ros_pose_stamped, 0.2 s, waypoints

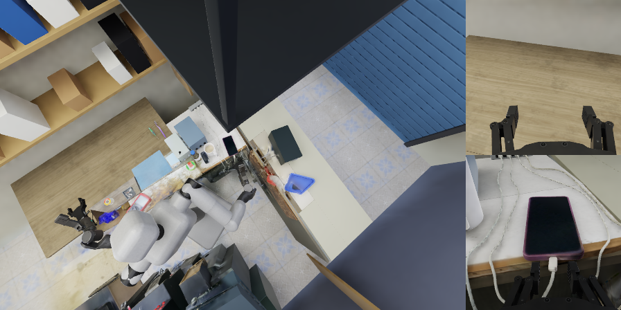R -68 -564 17, 77 -58 -25, -60 -80 0, 32. L 573 237 256, 96 -13 -25, -13 -99 2, 72. Camera -209 -324 1353, 13 -19 -97, -84 -54 -1
right_pose: {position: {x: -0.0683, y: -0.5636, z: 0.0170}, orientation: {x: 0.750, y: -0.249, z: 0.581, w: 0.196}}
right_gripper: {position: 0.0316}
left_pose: {position: {x: 0.5732, y: 0.2373, z: 0.2560}, orientation: {x: 0.789, y: -0.046, z: 0.610, w: 0.050}}
left_gripper: {position: 0.0724}

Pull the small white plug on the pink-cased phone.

right_pose: {position: {x: -0.0592, y: -0.5706, z: 0.0073}, orientation: {x: 0.746, y: -0.263, z: 0.577, w: 0.202}}
right_gripper: {position: 0.0290}
